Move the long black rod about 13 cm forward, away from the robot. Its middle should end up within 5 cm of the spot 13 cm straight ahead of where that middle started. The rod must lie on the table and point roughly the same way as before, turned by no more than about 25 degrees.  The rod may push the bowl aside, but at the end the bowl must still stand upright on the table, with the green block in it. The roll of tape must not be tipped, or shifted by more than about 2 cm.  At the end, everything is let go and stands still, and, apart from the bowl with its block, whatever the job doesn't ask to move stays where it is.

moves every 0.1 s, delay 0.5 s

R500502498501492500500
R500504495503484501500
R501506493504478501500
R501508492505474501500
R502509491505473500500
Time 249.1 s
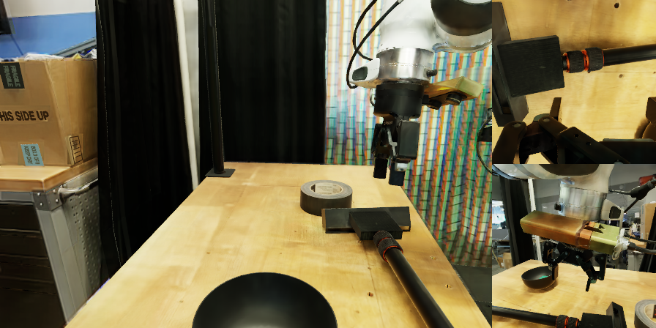C517 R559553378486597480491479403081e672455342

R502510491505472500500
R502511490504472501500
R502512490504472501500
R502512490504472501500
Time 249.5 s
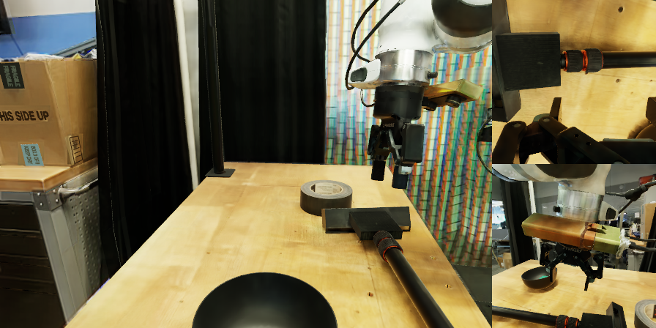C517 R559554377488597480504481402081e671455343

R502512490505472501500
R501513490505471502500
R500513490505471502500
R499514490505472503500
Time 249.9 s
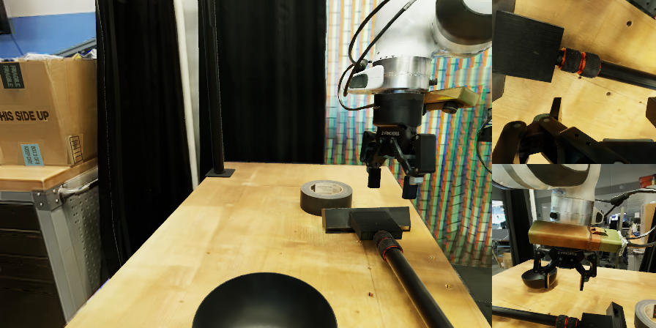C517 R559557373493598482529485406081e670455346

R498514491505472503500
R498514491505472503500
R497514492505472503500
R497513493505472503500
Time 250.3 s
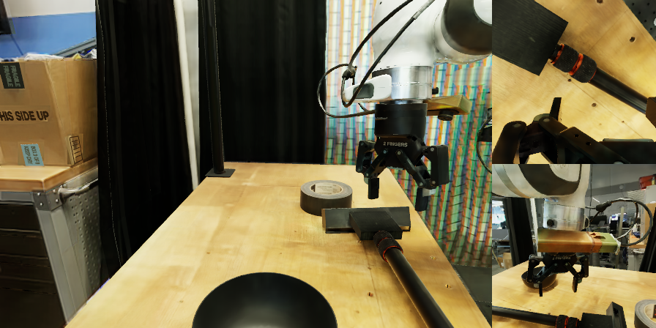C517 R560560369497599485554488417081e670454349

R497513493505472503500
R497509496503480503500
R496509497503480503500
R496508498503480503500
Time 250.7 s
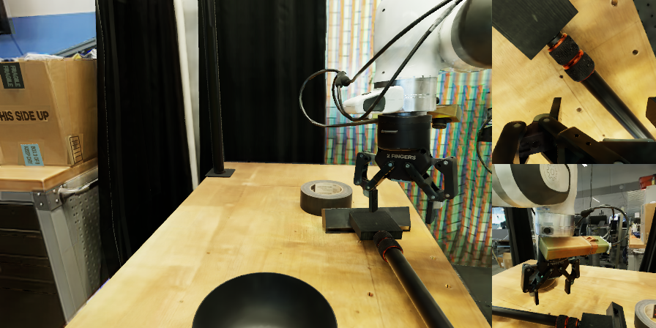C517 R560564365500599489575492434081e669454351

R496507499503482503500
R497508498503480502500
R497508498503477503500
R496508498504474503500
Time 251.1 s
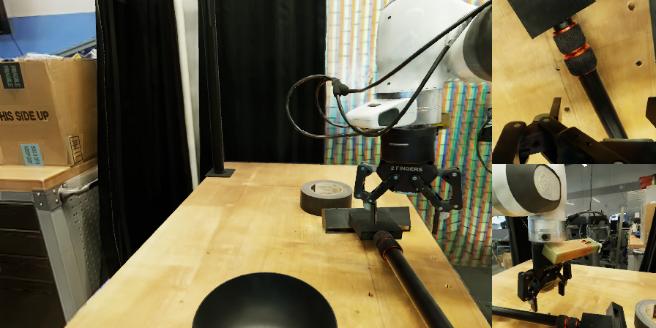C517 R561567363502600493588495453081e668454353

R496508498504473503500
R496506499503480503500
R496504500501487502500
R496502501500493502500
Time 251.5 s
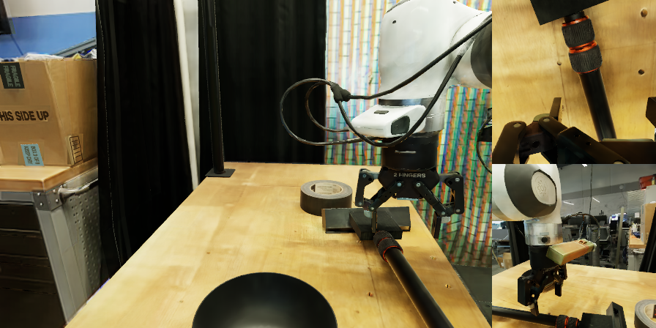C517 R561569362502600496595497470081e667454355

R496501502500496502500
R496501502500497502500
R496501502500498502500
R497501501
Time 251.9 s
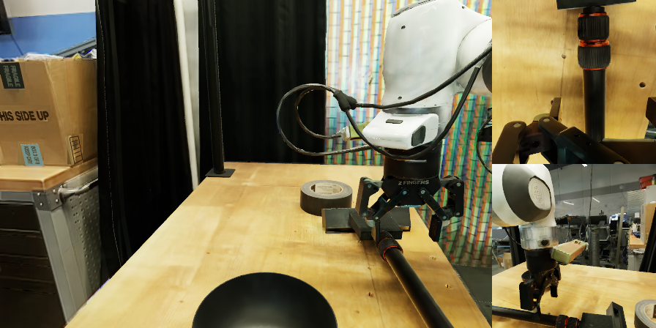C517 R561571361502600500600498491081e667454356

R498501501
hold
hold
hold
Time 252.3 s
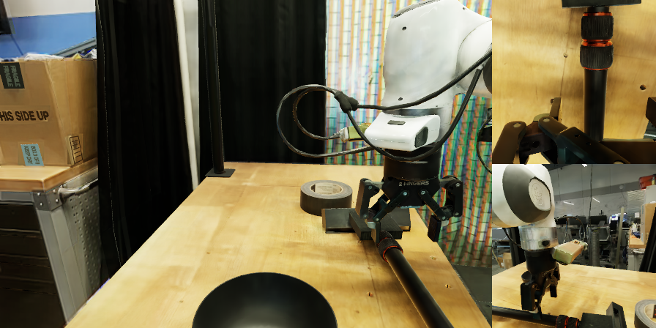C517 R560571361501600500600499495081e667454357

hold
R501511501500500500480
R501519502500500500480
R502525503500500500482
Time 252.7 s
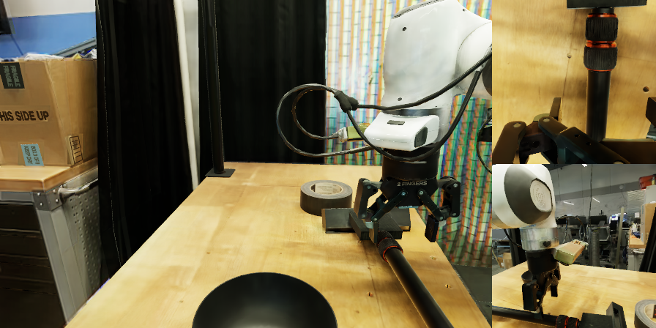C517 R560572361500600500600500496081e666454357

R502523503500500499491
R501520503
R500517503
R500514502
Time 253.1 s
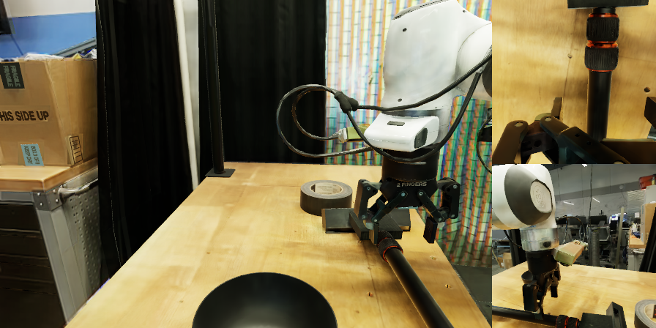C517 R560573361499600500600501496075e666453357

R500513502
R500512502
R500511501
R500509501
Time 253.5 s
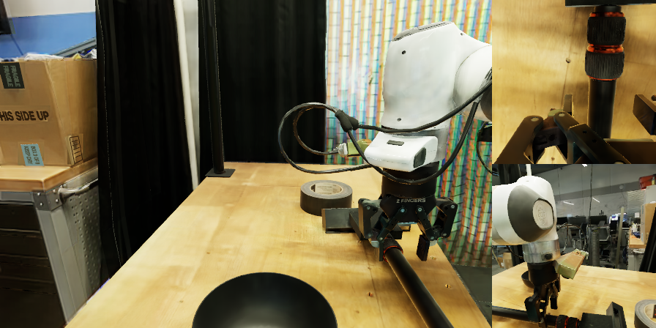C517 R560579362499600499600500496061e661451357

R500508501
R500505501500500500460
R500503501500500500460
R500502501500500500460
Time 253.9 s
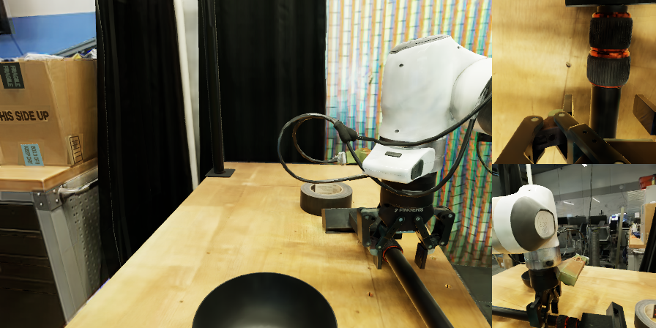C517 R560583362500600500600500496061e657450357

R500501500500500500460
R501500500500500500460
R501500500500500500467
R501500500500500500471
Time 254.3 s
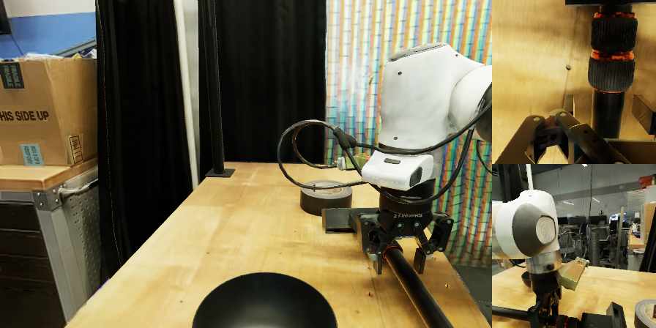C517 R560585362500600500600500496054e654449356

R501500500500500500471
R501500500500500500471
hold
hold
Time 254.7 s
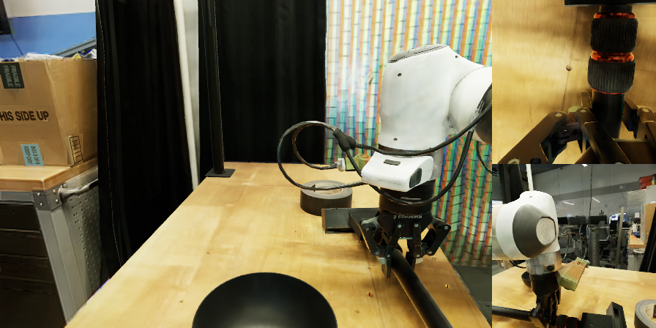C517 R560586362500600500600500496029e654449356

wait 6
R498494500
R496488501
R486485502
R476482503500501500490
R461482505
R450484507500503499490
R451488507500503498490
R447492508500502498490
R446495509500502498490
R448495508
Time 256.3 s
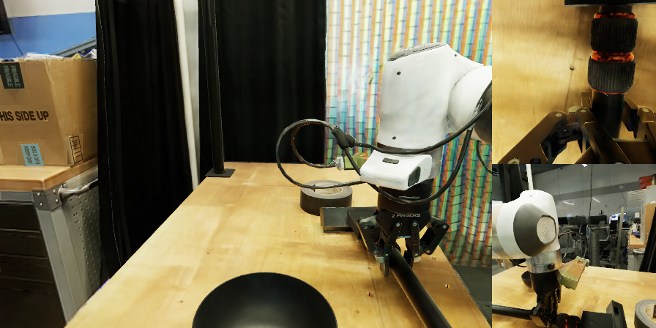C517 R558585362499600500600501496029e652449357

R450496507
R454496506
R458495504
R466495502
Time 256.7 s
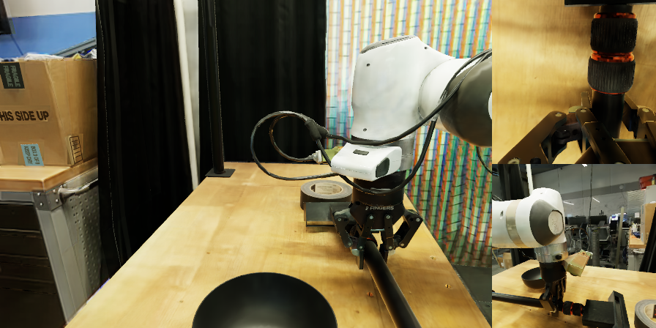C517 R548582364499600499600501494029e643447356

R470497501
R474498500
R477499499
R479500498
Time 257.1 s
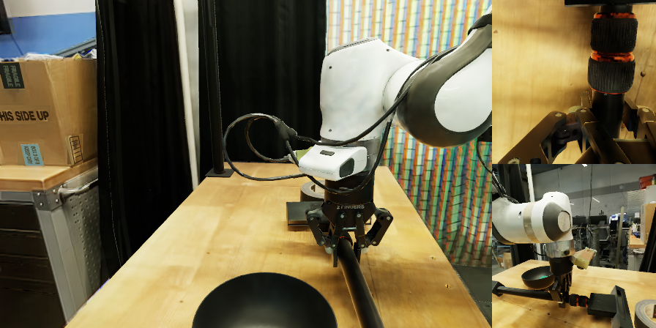C517 R538583366500600500600500493029e632446355

R482501497
R483502496
R484503496
R485501496
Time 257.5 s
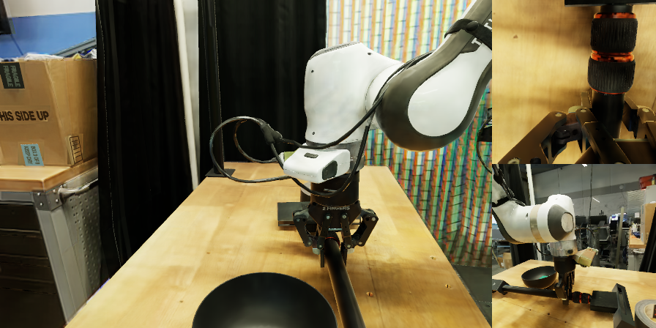C517 R534584367501600500600499493029e625446353

R486500496
R486500496
R486500496
R486500496
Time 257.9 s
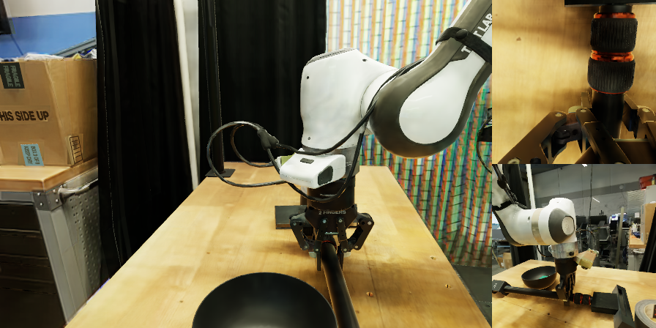C517 R532586368500600500600500493029e623447352

R486500496
R487500496
R487500496
R488500496
R491500497
R495500498
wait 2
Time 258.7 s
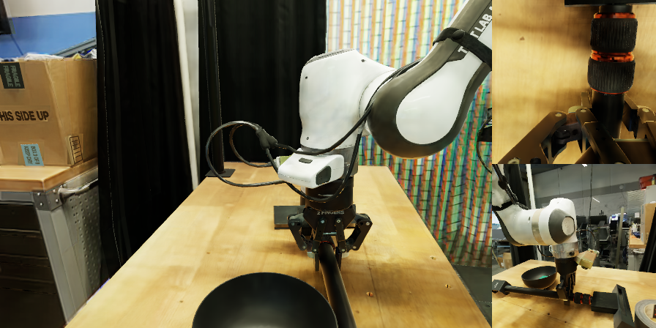C517 R531586368500600500600500493029e622447352

R503500500
R503500500
R503499500500501499525
R503497500500501499525
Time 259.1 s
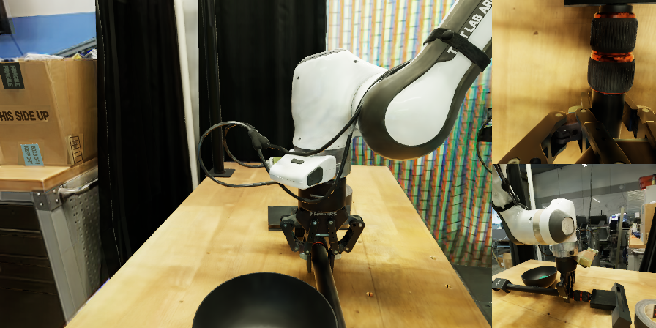C517 R528586367499600500600500493029e619447351

R503496500500501499525
R503494500500501499519
R503480500500501499511
R503466500
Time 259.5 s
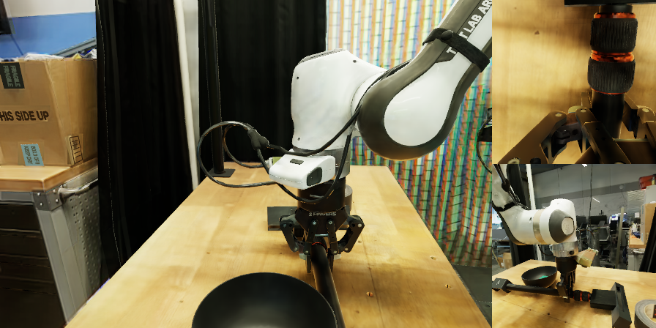C517 R528586367499600500600501493029e619447351

R505447500500501499527
R506433500501501499527
R508432500501502500525
R510437501501502500517
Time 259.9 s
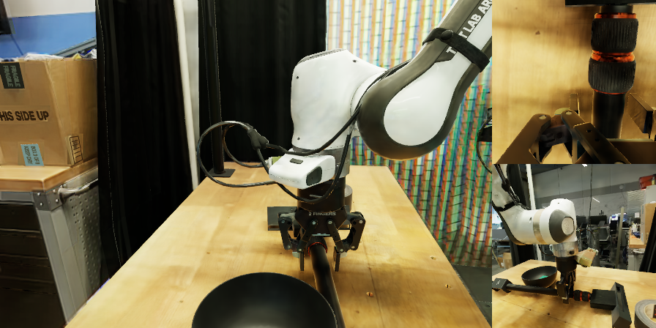C517 R528585367499600500600501493052e620447351

R512457502501502499509
R512475503502502498500
R512488504502503498500
R511495504503503498500
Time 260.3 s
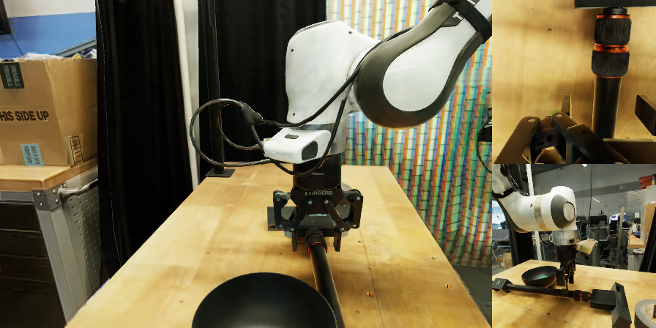C517 R526574366500600499600500495068e626446353

R510496505503503498500
R510496505503502498500
R509496503502502498500
R507496502
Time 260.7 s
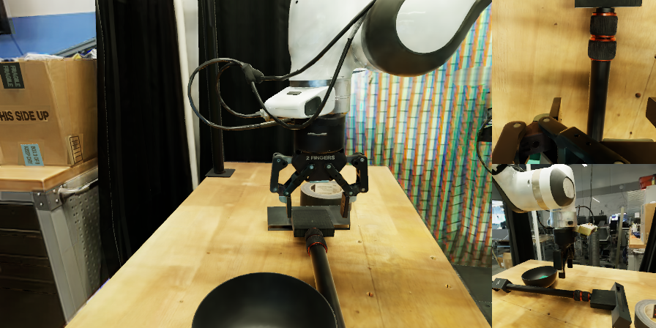C517 R526562366498600497600502495081e635446355

R504497500
R502499500
hold
R501502499
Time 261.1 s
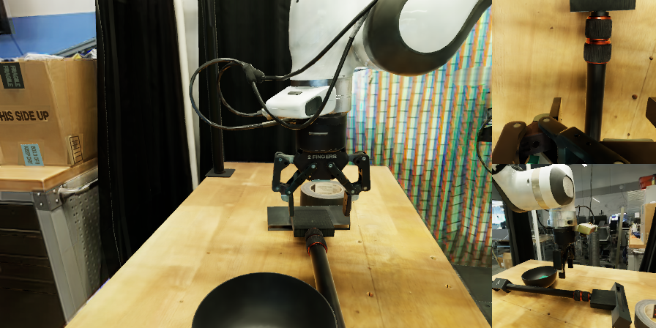C517 R528561366500600499600500493081e636446355

R501502499
hold
hold
hold
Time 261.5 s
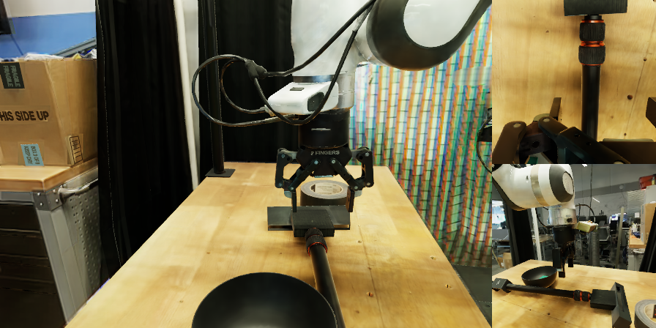C517 R529560367500600500600500492081e637446355

hold
hold
hold
hold
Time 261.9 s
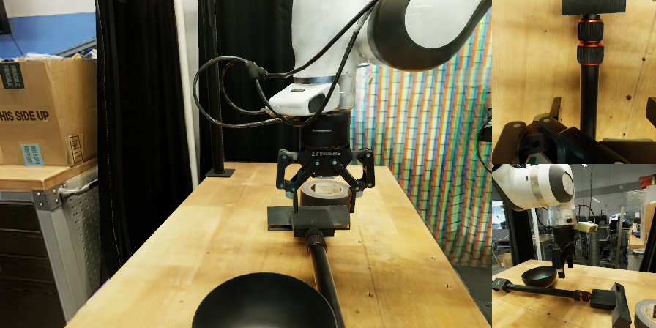C517 R529561367501600500600499492081e637446355

hold
hold
hold
hold
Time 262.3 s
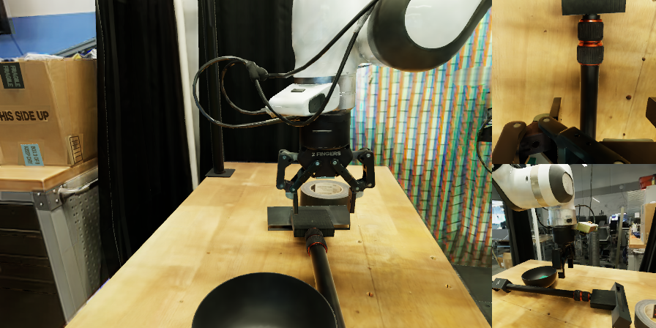C517 R529561367501600500600499492081e637446355

hold
hold
hold
hold
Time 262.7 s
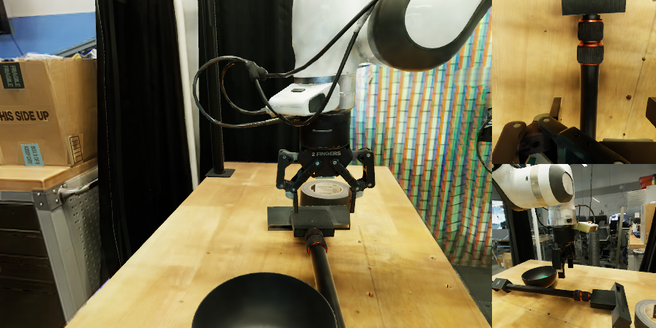C517 R529561367500600500600500492081e637446355

done
